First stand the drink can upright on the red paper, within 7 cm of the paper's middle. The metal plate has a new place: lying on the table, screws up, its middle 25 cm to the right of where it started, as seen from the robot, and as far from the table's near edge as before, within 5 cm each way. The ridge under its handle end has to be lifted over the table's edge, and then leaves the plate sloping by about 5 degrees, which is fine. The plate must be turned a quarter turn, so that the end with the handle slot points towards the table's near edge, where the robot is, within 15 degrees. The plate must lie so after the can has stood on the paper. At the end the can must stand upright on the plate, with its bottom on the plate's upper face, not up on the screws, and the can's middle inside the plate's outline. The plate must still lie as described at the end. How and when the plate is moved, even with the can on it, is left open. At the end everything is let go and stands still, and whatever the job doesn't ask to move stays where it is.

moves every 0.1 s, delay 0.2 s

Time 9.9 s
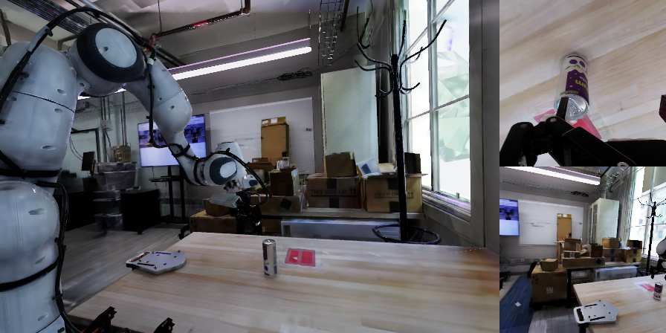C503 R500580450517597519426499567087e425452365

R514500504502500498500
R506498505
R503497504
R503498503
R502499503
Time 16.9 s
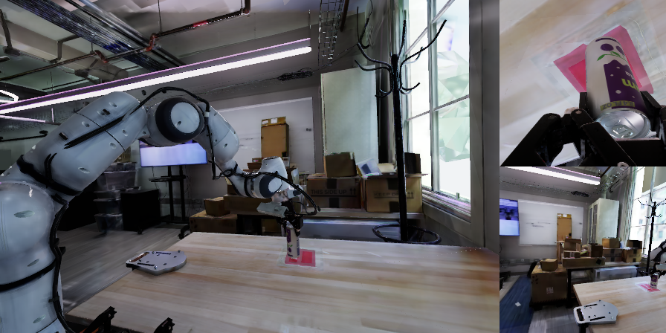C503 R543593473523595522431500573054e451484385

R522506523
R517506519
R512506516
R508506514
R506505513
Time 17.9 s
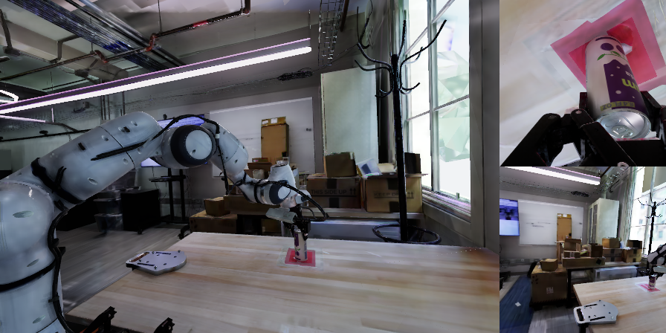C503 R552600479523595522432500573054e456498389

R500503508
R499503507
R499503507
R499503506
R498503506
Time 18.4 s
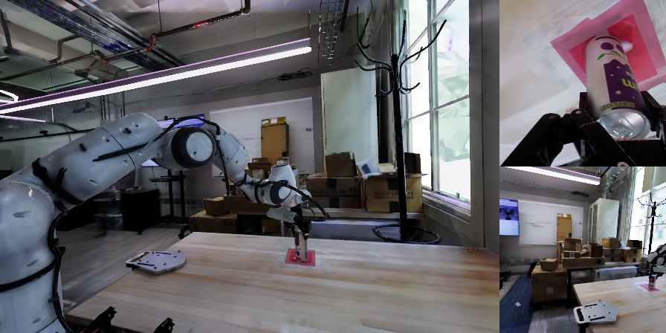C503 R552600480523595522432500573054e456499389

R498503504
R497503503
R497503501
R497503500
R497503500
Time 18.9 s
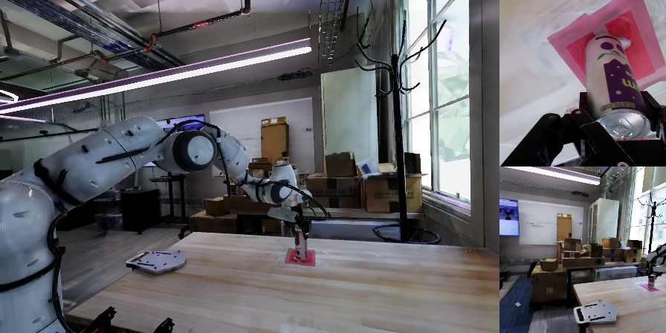C503 R553600481522595522431500572054e457501390

R497503499
R497503499
R497503499
R497503499
R497503499
R497503499
R497503499
R498503498500501500535
R498503498500501500535
R498503498500501500535
R500499498500501499525
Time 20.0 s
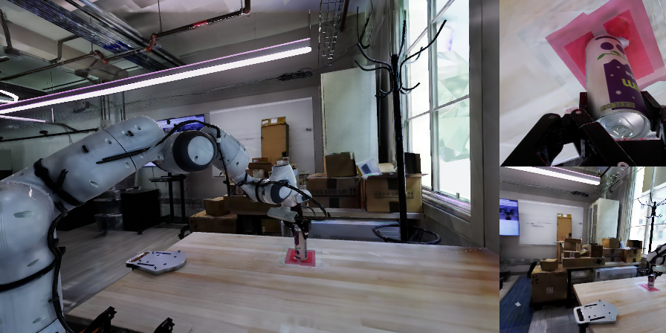C503 R552601482522595522430499572058e456501390

R501479495500501498516
R500462491501501498506
R492451488
R483446486500500500500
R470451485499499501500
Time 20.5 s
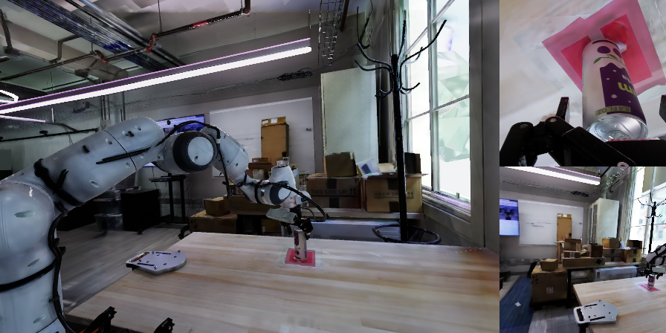C503 R551600482522595522430499572088e456500390

R459458486498498501500
R449469488497497502500
R444477489497497502500
R443485491497497501500
R445489492497498501500
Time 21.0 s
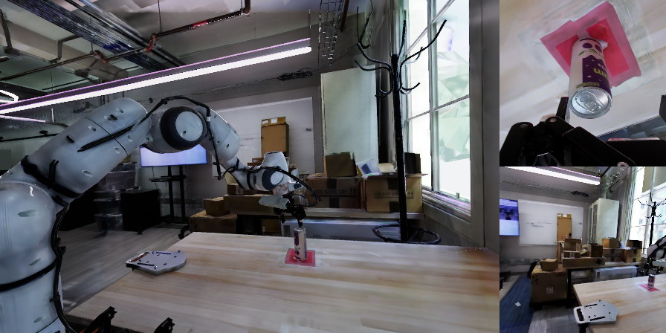C503 R542587481521595522428499570088e450486387

R446493493497499500500
R448495494497499500500
R450495494498499499500
R451495494498498498500
R452495495498498498500
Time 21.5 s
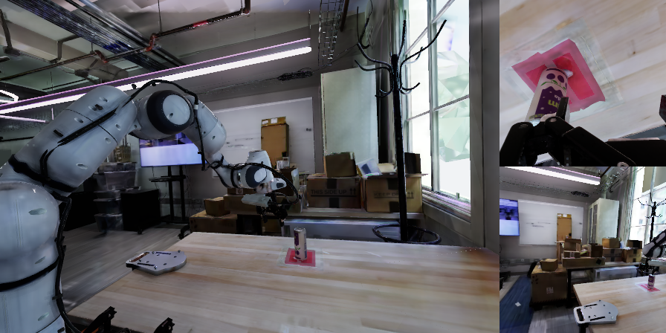C503 R522586482516597520425499566088e442476386

R452495495498498498500
R452495496498498498500
R452494497498498498500
R452494497498498499500
R453494497
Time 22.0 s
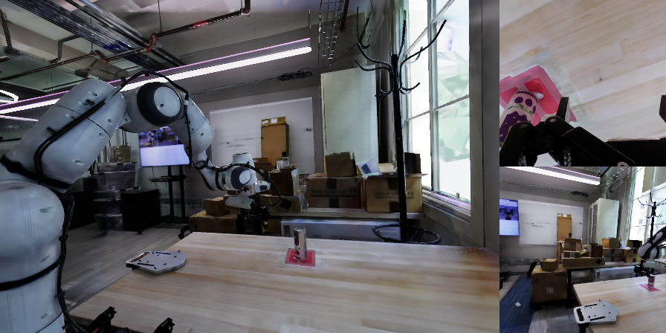C503 R504589484514597518422499563088e435471386

R454494498499498498500
R454495498499498498500
R453495499498498498500
R453495499499498499500
R453495500499498499500
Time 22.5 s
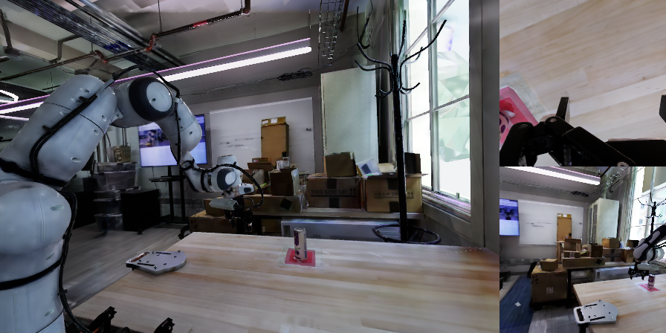C503 R485591485512598516420500560088e429467387

R454495500499498499500
R454495501499498498500
R454495501499498498500
R453495502499497499500
R453495502
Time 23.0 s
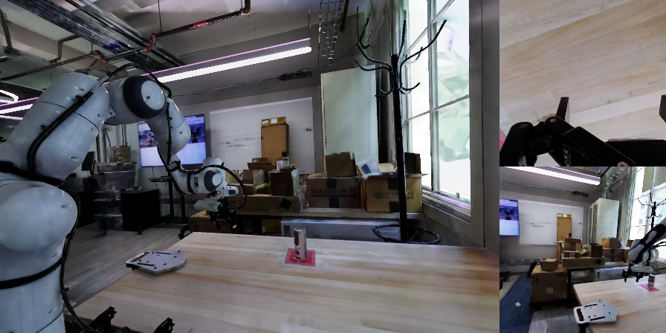C503 R467593487510599513418500557088e423465387

R454495501499498499500
R455495501499498499500
R454495501499497499500
R454495501499497499500
R454495501
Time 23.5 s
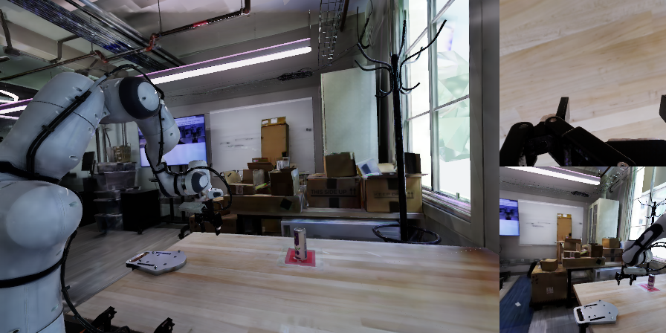C503 R449595489507599512415500553088e417465389

R455495501498498499500
R455495501498498499500
R455496501498498499500
R456496502498498499500
R456498502498498499500
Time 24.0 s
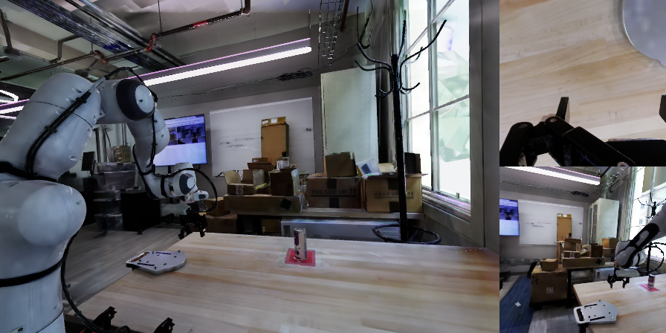C503 R430597491505599510413500549088e412464390

R456499503498498499500
R456500504498497499500
R456501505498497499500
R457502507498498499500
R457502509498498499500
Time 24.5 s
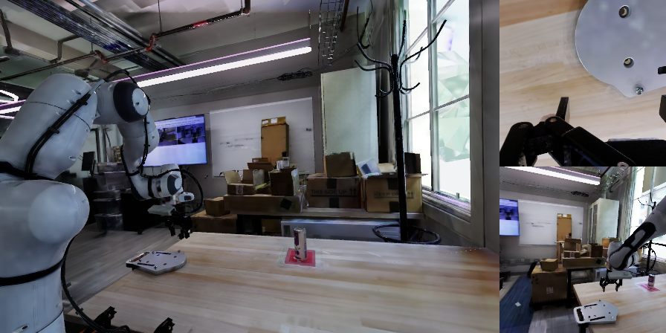C503 R412598492503600508411499545088e407465391

R457502511498498498500
R457502513498498498500
R457502513498498499500
R457502514498498499500
R457502514498498499500
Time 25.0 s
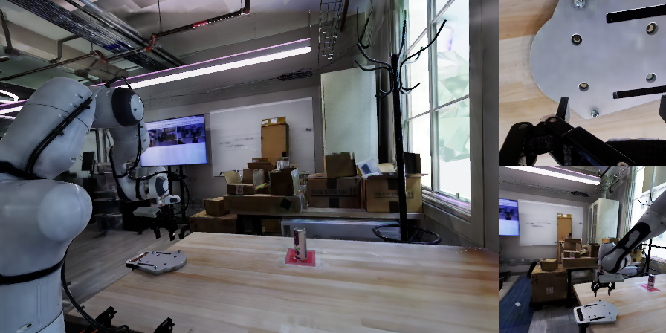C503 R394600493501600505409499541088e402467394

R457502514498498499500
R456502514
R456502514499498499500
R456502514499498499500
R470501513
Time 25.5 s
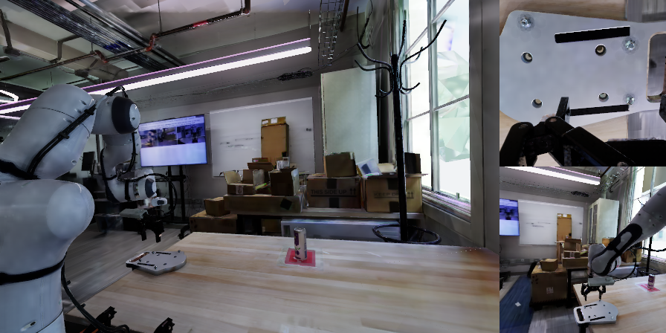C503 R376602495500600502407499537088e396470397

R474501513
R477500513499500498500
R477500512
R483498511
R485498510500500498500
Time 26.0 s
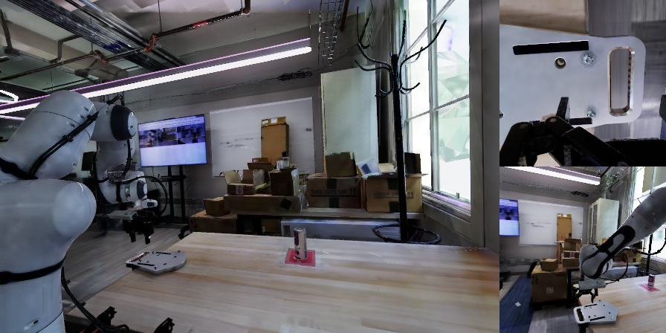C503 R363604496498600501406498534088e392474400

R488498510
R489497509
R490497509500500498500
R491497508
R491497508
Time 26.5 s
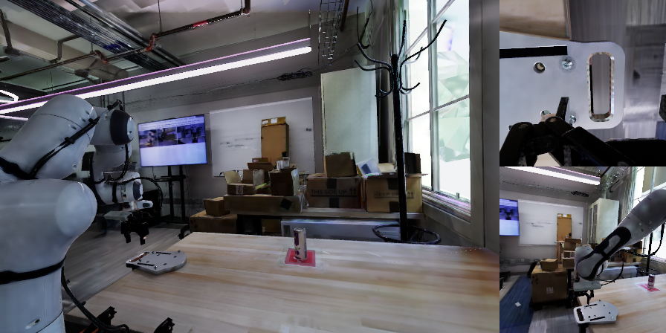C503 R356605497498600500406498533088e390477401

R492497508
R492497508
R495496508
R498496507
R501495507
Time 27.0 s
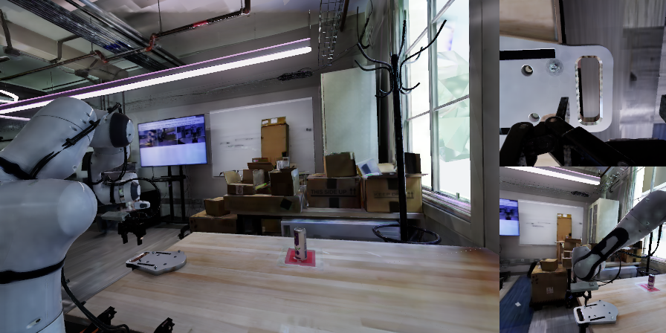C503 R352605498498600499405498532088e388478402

R502495507
R502495506
R502495506
R501496505
R500498504
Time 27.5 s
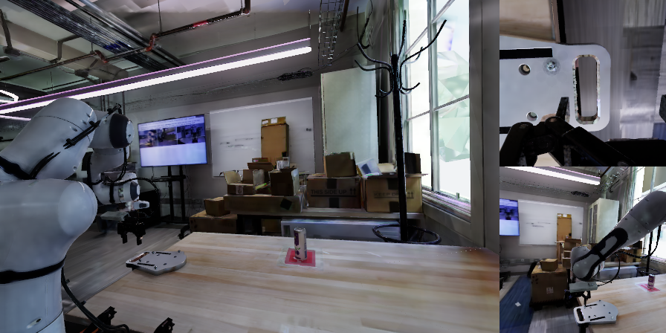C503 R352605498499600500405499532088e388479402

R501499502
hold
hold
hold
hold
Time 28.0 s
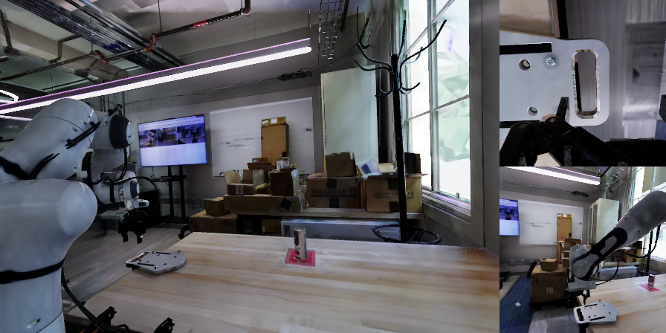C503 R352604500500600500406500533088e388479403

hold
hold
hold
R500506501499499500460
R502513502499498500460
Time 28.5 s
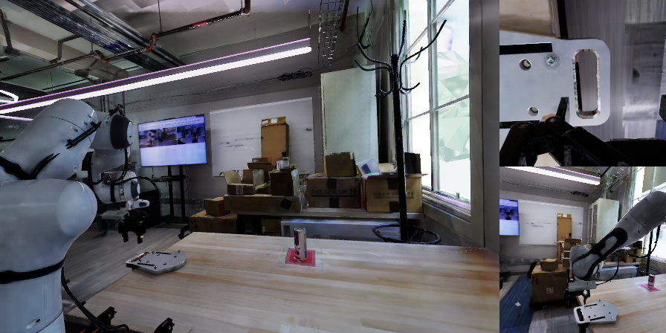C503 R352604500500600500406500533088e388479403

R502519504500498500460
R503523506500497501463
R502524508501497501473
R502523509501497501483
R501523509502497501493
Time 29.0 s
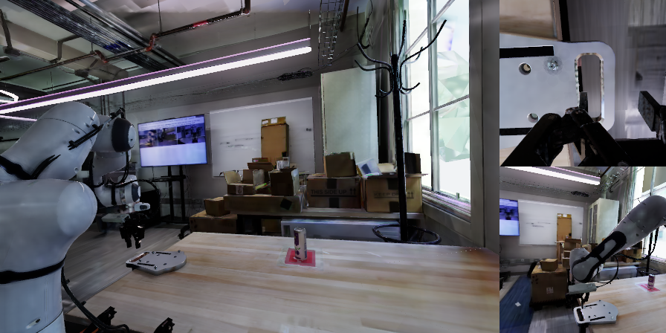C503 R353609499501600498406501533048e388482405

R500523508502497501500
R499523508502497501500
R499524507502497501500
R500517508502497501500
R500516507503497501500
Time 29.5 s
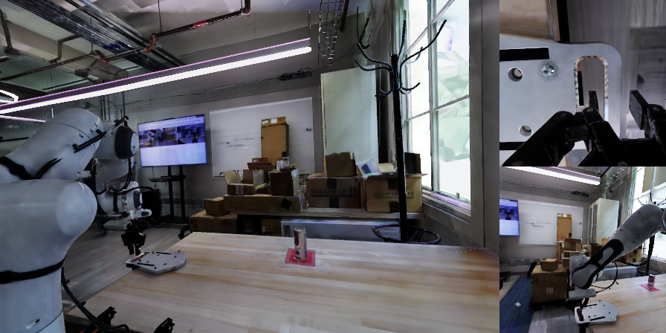C503 R353617500500600497406501533036e388487407

R501514507503497500500
R502514507503497500500
R502512507502497500500
R501511507502498500500
R501511507502497500500
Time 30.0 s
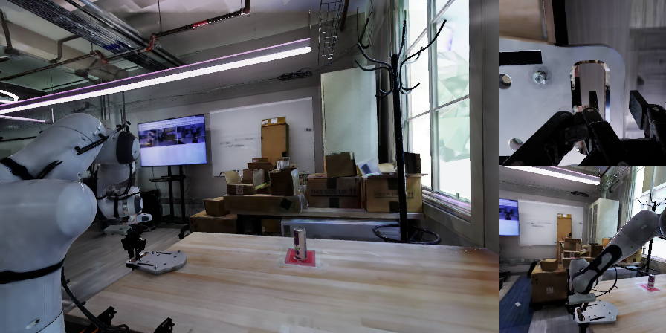C503 R353622500500600497405500532036e388490409

R501511506503497500500
R501512506503497500500
R501509506503497500500
R502506506502497500500
R502503506502498500500
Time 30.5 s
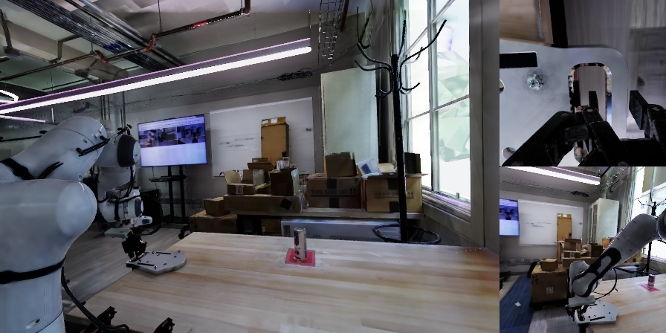C503 R353626500499600497405500532036e388493410

R502501506502497500500
R502501506502497500500
R501501505502497500500
R501502504
R500502502
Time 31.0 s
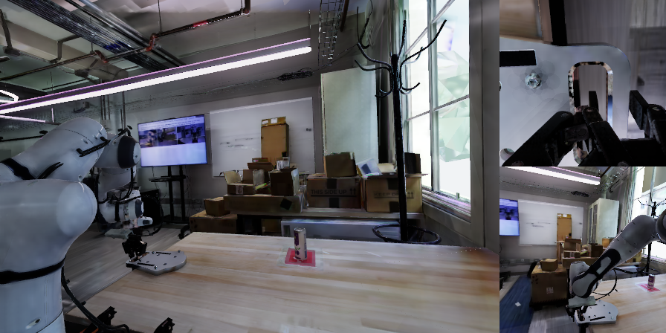C503 R353627501499600498405500532036e388494411

R499501501
R498500500
R498500499
R498499499
hold
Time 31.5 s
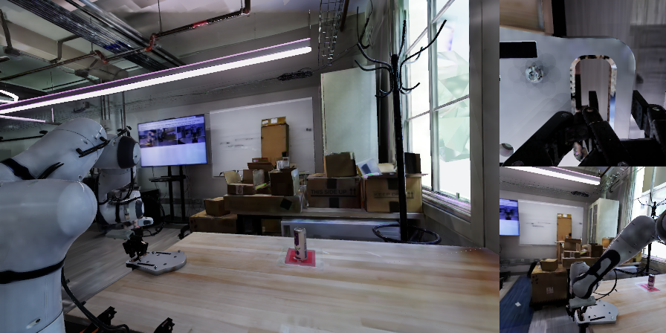C503 R354627502500600500404500530036e387494411

hold
hold
hold
R500499500500500500464
R500499500500500500464
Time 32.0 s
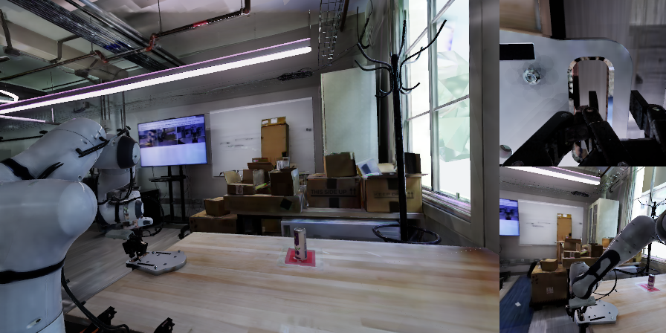C503 R353627501499600499405499530036e387494411

R500499500500500500468
R500499499500500500478
R500499499500500500480
R500499499500500500480
R500499499500500500480
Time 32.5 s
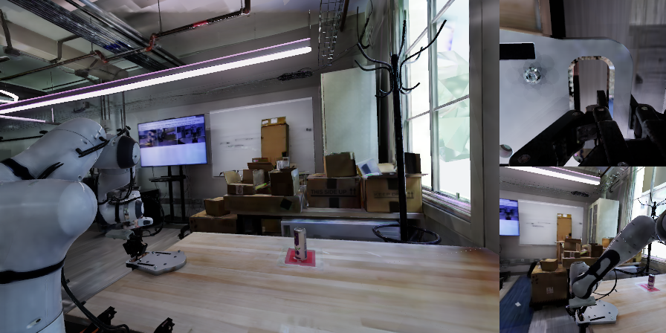C503 R354627502499600499405499530020e387494411

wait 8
R500493499501500502490
R500487499502500505490
R500478499503500508490
R501468499504500512490
R501464489503496512490
R502463480503493511490
R503469465502487507490
R505476455501483504490
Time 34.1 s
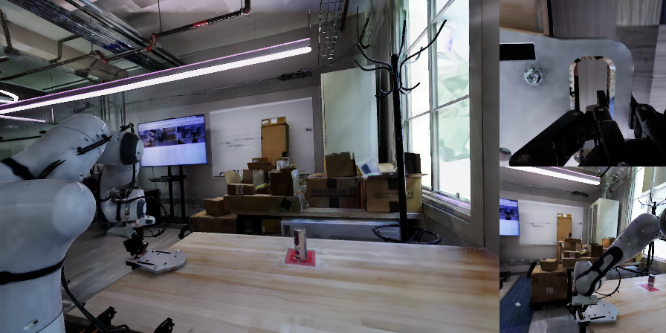C503 R353624501490599502405490529020e391490409

R509481449501481502490
R513483447501480501490
R518484447501480501490
R523484448501480500490
R527485450502480500490
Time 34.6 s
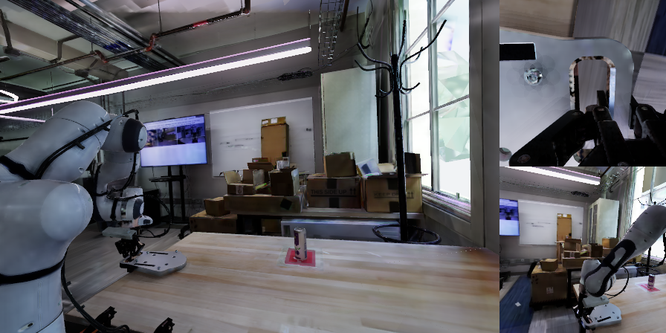C503 R353620486485599499401485507020e398480404

R530485452502480500490
R533485455502480500490
R535485457502480500490
R537484461502480499490
R539484463503480499490
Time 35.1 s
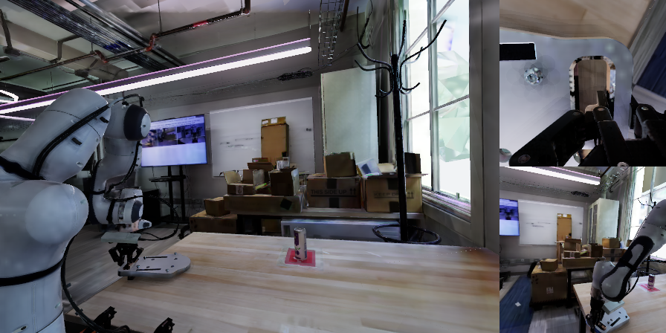C503 R360620467484599494403483482020e404472398

R541484467503480499490
R542485469503480499490
R545485473503480500490
R546485476503481500490
R548486480504481500490
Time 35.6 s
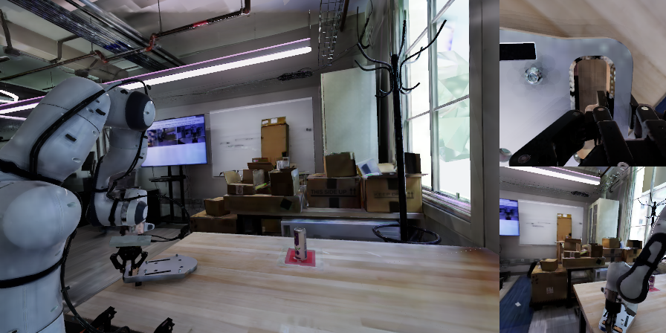C503 R373620452486598490411483458020e412466392

R550486483504481499490
R551486486504480499490
R551486489504480499490
R552486493504480499490
R553486496503480498490
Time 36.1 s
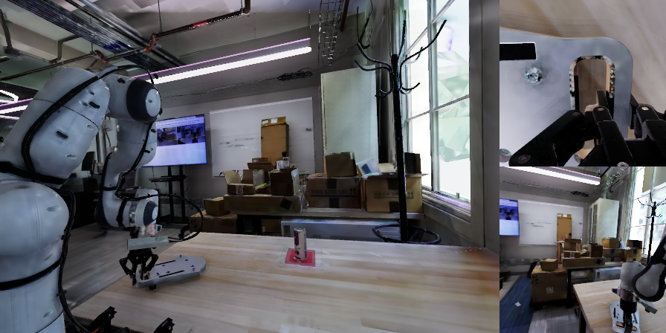C503 R389619441487598487424481438021e419462385

R555486500503480498490
R555486502503480498490
R556486506503480498490
R556487508502480498490
R557488512502480497490
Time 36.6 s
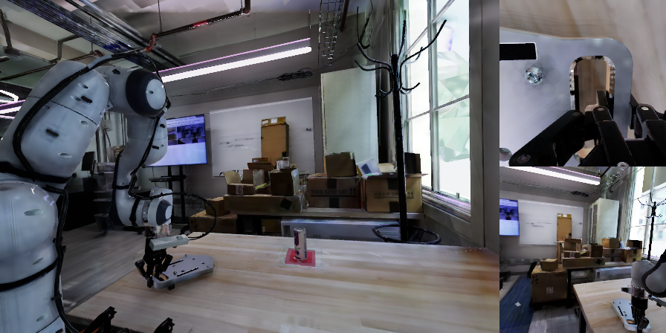C503 R406619436489598486440482422021e426461379

R555489516502481497490
R544489518503485497490
R539491520503487497490
R535493521503489498490
R533494522503489498490
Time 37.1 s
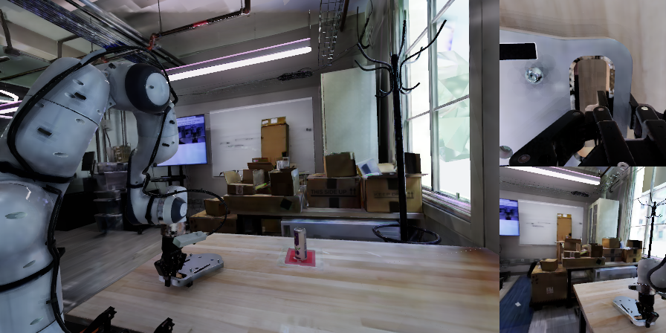C503 R422618435492598485458483411020e431460376

R528494523503492498490
R526494523503493498490
R523494523503494498490
R523493522503494497490
R520493521503495497490
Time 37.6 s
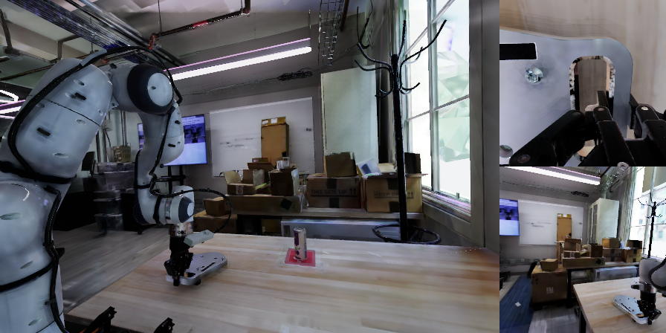C503 R429619436493599485466484407020e434461375

R517495520503496497490
R514496519504497497490
R513497518504498497490
R511498518505498497490
R510498518505499498490
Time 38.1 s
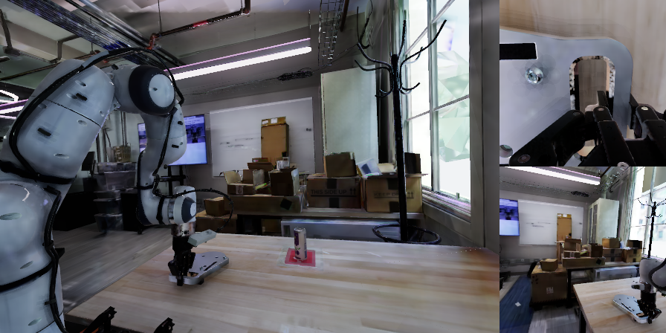C503 R432619437495599485470485406020e435462376

R509499518505499498490
R508498518505500498490
R508498517505500497490
R507497517504500497490
R506496516504500497490
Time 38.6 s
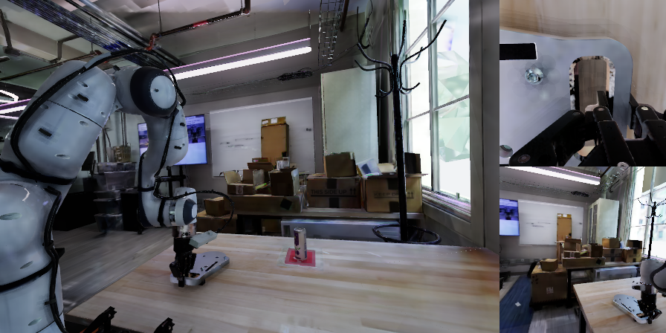C503 R433620437495599487471486405020e436463376

R506495516504500497490
R506495516504500497490
R506495516504500497490
R505495516503500498490
R505495514503501498490
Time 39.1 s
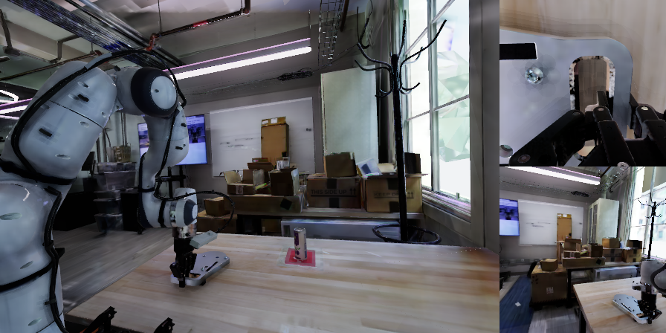C503 R433621437496599488471487405020e436463376

R504495512
R503496508
R502497504
hold
hold
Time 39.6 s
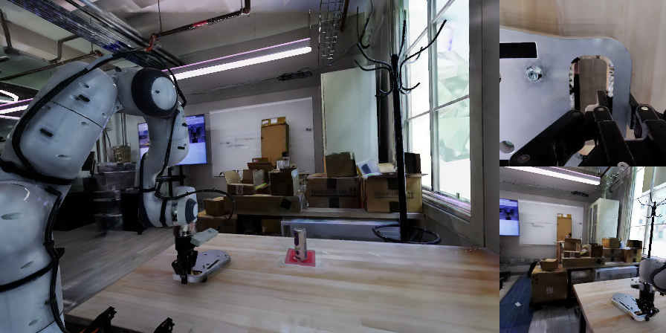C503 R434620441498600491471491405020e436463377

R500500498
R500500498
R500500498
R500500498
R500500498
R500500498
R500500498
R500500498
R500500498499500500516
R500500498499500500516
R500500498499500500516
